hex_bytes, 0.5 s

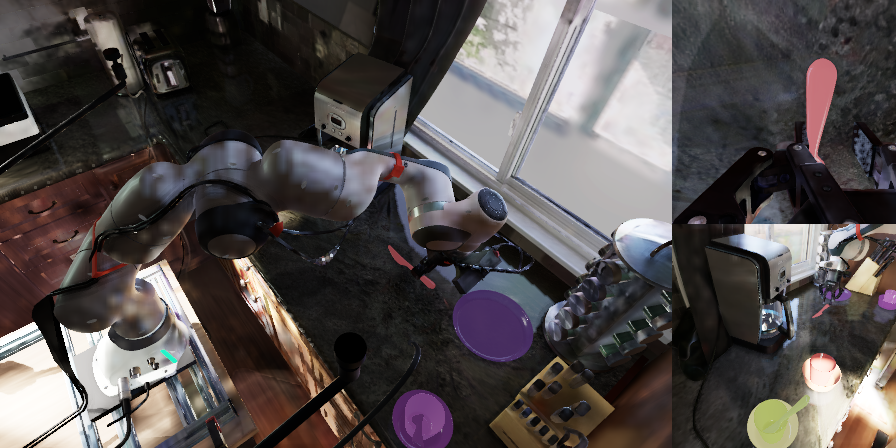R 223 878 600, -20 96 21, -77 -2 -64, 38. Camera 915, 0 76 65, 100 0 0

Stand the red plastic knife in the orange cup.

8377FB89D800800800909
